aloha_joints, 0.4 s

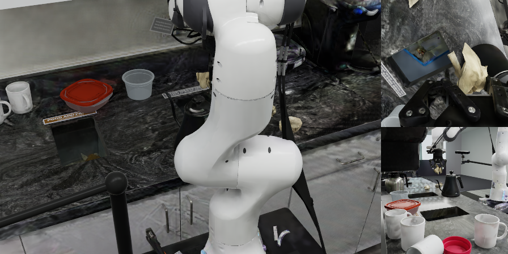R joints -27 -6 8 -130 1 125 -84, 472 -169 187, -1 -1 -100, -90 44 1, 55. Camera -609 353 864, 76 -31 -58, -38 -92 0
[-0.474, -0.098, 0.133, -2.273, 0.010, 2.177, -1.471, 0.63]

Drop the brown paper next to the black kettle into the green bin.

[-0.418, -0.134, 0.187, -2.242, 0.037, 2.113, -1.347, 0.16]
